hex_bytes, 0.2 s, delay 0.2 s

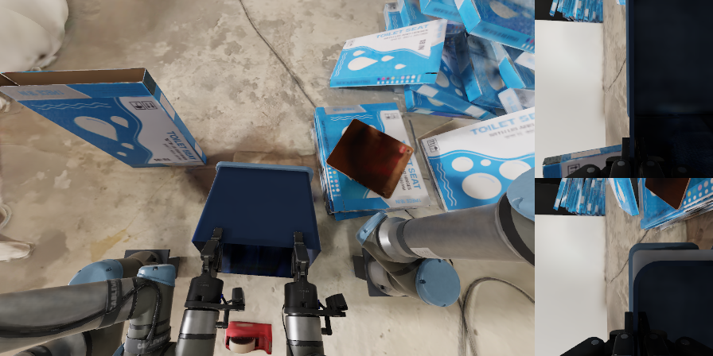R 86 546 18, 5 32 95, -1 95 -32, 7. L -133 547 30, 5 32 94, -2 95 -32, 6. Camera 968, 0 94 33, 100 0 0

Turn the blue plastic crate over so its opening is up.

8027468407027F77EFFFF7FF74883D7068027FFFFF
